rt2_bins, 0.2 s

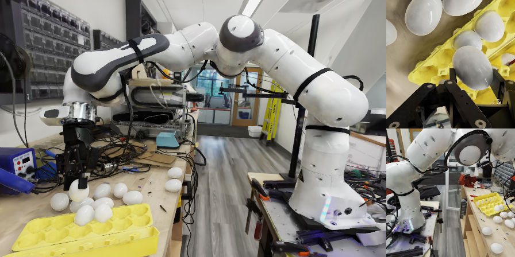R 684 131 117, -19 46 -87, -92 23 32, 46. Camera 368 566 383, 5 -98 -21, -100 -6 5

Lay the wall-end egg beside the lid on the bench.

0 107 93 128 100 154 95 218
